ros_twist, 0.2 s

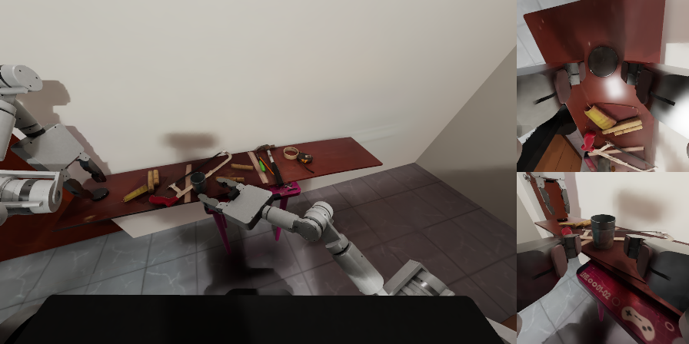R 528 208 61, 55 79 -27, 81 -58 -2, 97. L 549 744 50, 0 0 -100, 100 2 0, 83. Base. Camera 59 0 633, 71 0 -70, 0 -100 0

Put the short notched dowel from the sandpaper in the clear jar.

right_twist: {linear: {x: -0.002, y: -0.008, z: 0.002}, angular: {x: 0.00, y: 0.00, z: 0.00}}
right_gripper: {position: 0.097}
left_twist: {linear: {x: -0.003, y: -0.001, z: 0.005}, angular: {x: 0.01, y: 0.01, z: 0.01}}
left_gripper: {position: 0.080}
cmd_vel: {linear: {x: 0.000, y: 0.000}, angular: {z: 0.00}}
